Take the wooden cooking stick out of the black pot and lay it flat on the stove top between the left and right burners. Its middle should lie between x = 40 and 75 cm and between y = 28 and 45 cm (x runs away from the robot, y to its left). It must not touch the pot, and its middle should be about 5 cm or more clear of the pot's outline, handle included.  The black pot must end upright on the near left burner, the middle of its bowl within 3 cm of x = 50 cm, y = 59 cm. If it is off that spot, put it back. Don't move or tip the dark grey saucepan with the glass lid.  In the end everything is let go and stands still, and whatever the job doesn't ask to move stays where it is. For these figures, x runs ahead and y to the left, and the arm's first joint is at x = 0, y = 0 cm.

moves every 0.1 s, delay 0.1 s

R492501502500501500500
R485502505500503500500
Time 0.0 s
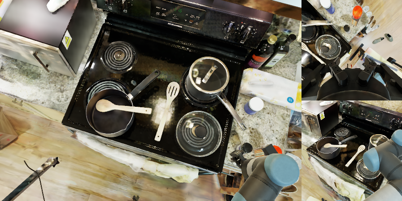C573 R578727256500600501549501413085

R467504511500506500500
R450507515500508500500
R430510521500512500492
R414512526499514500492
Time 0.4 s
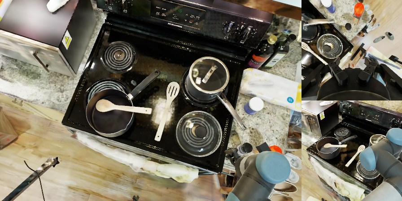C573 R572727258500600501545501411085

R402514529499516500488
R395515531499517501488
R391515532499518500490
R390515532499518500492
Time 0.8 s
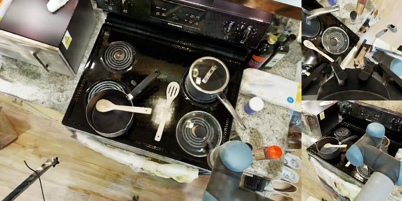C573 R550730266500600501534501406076

R389515533500519500491
R389515533500519500492
R388515533500519500491
R388515533500518500492
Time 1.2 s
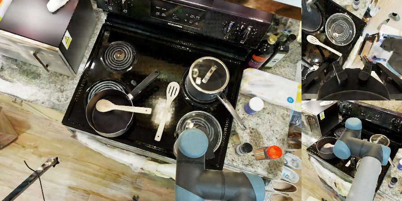C573 R524733274500600501518501402068

R388515532499518500491
R388515532499518500492
R388515532499518500490
R389515533500519500492
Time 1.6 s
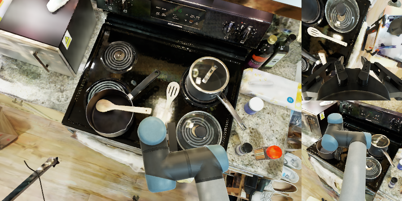C573 R498736283500600500503500400060

R389516533500519500491
R389516533500519500492
R396515530500517500492
R404514528499516500493
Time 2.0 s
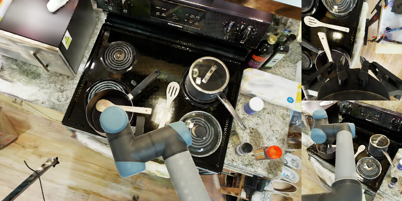C573 R471740291500600500487500401052

R422512522499513500494
R439510517499510500500
R459508510499506500500
R475505506499504500500
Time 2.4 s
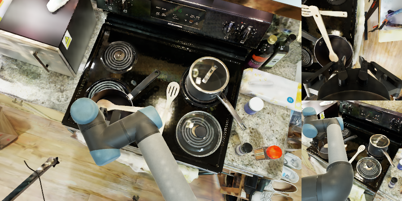C573 R452742297500600500476500403046

R487504502
R493503500
R497503499
R498502499
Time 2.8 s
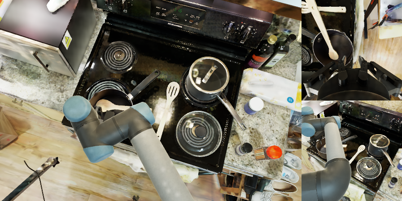C573 R447743299500600500474500404045

R499502499
hold
hold
hold
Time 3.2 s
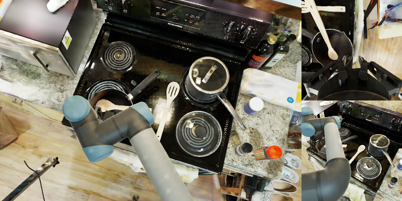C573 R447743298500600499473499404045

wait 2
R501504500
R502509499
R504522498
R506534498
R507545497
R508553498
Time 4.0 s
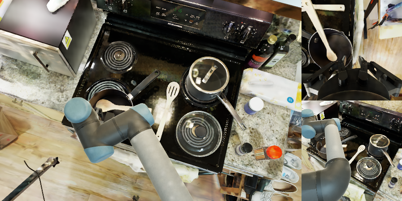C573 R447748298500600499473499404045

R507553498
R506552499
R504544500
R503536500
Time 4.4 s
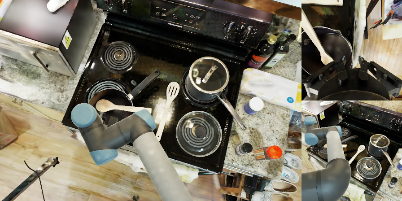C573 R449760297500600499474499404045

R502525500
R502516501
R502509501500499500460
R502505501500499500460
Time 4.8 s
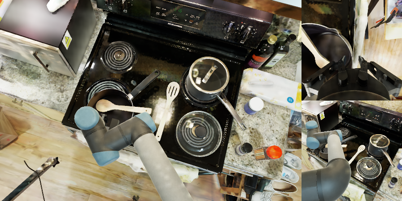C573 R449767297500600499474499404045

R502503501500499500460
R501502501
R501502501500500500466
R501501500500500500479
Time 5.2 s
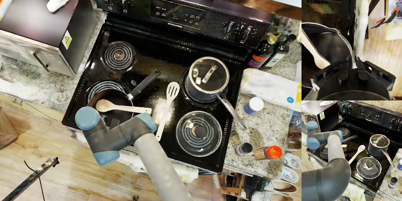C573 R449768297500600499474499403014

R501501500500500500493
R500501500500500500494
R500500499500500500494
R499498504500500500494
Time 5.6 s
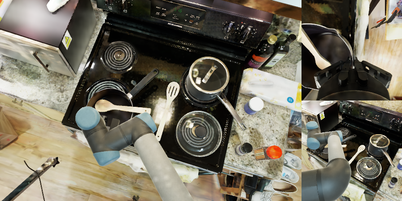C573 R449768298500600500474500403006

R499496509500499500494
R496496522500497500494
R494496533500495500494
R492496543500493500494
R490497549500492500494
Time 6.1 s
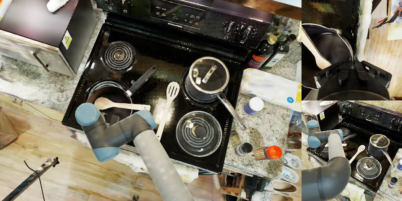C573 R449768302500600500476500403006

R491498544500493500494
R492500538500494500494
R494500526500496500494
R496499516
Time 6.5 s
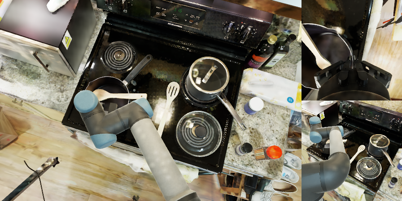C573 R447768312500600500482500402006

R498499509
R499499504
R499499502
hold
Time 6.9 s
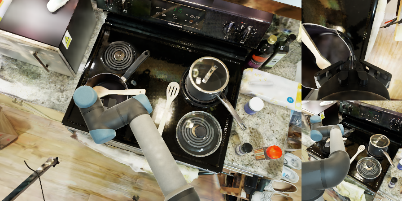C573 R446768316500600500484500401006

hold
hold
hold
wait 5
R500499499500500500526
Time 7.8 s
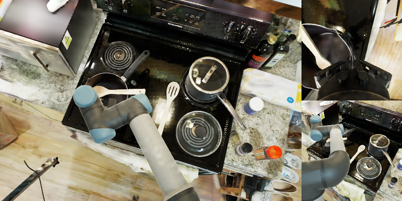C573 R446768316500600499484499401006

R500499499500500500526
R500499500500500500526
R500499500500500500526
R500493500500500500518
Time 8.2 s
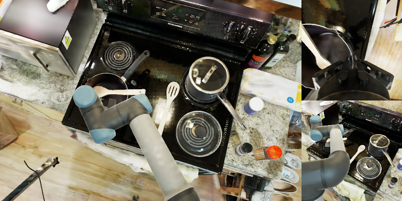C573 R446768315500600499484499401021

R500487500
R500471501
R500456501
R507442509501499498500
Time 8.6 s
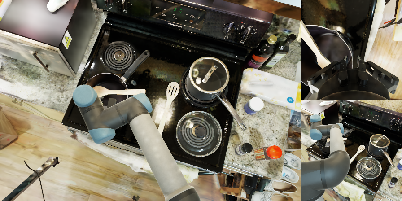C573 R446765315500600499484499401032

R515433517500499497500
R532439533500499493508
R547448548499499490508
R559461560499499488513
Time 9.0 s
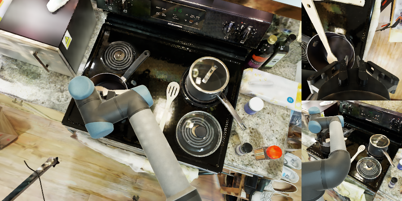C573 R449750319503600499484500401032

R567470568498499486513
R566478566498499486511
R563482563498499487509
R551488550498499490507
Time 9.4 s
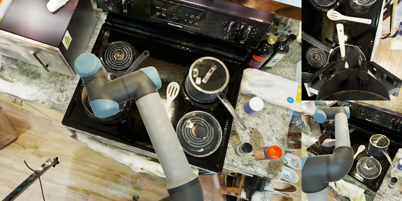C573 R464742333513599498485500401044

R540492539498499492505
R526496526499500495500
R516499516499500497500
R509501510
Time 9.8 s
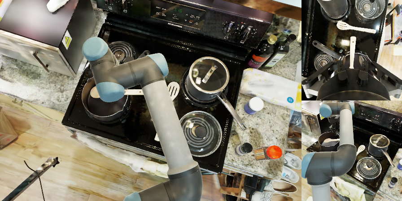C573 R474739343520598497486500401050

R505502506
R503502504
R503503504
R502502503
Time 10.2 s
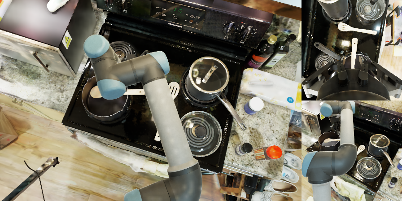C573 R475738344521598497486500401050

R502502502
hold
hold
hold
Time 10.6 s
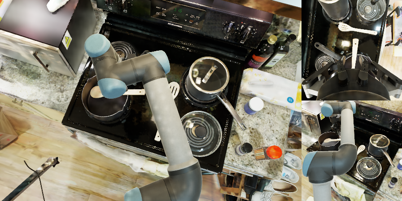C573 R476739345522598496486500401050

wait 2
R501504498500500497500
R503508496499501494500
R509519492498503486500
R513530488497504479500
R518539486496504478500
R520544486497504479500
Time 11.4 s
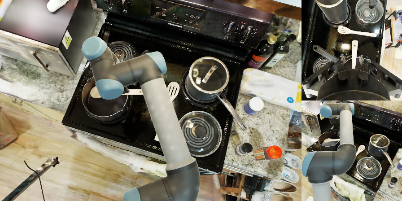C573 R478743344531595495484500401050

R518540489498503485500
R515534492498502491500
R510524495499501495500
R505514496
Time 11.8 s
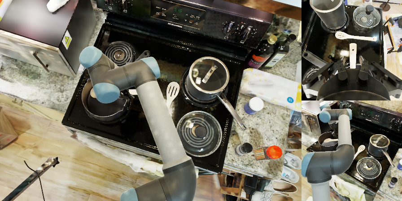C573 R482752341543590491481500402050

R502506498500500499460
R501501499501500500460
R500499499501500500460
R500498499
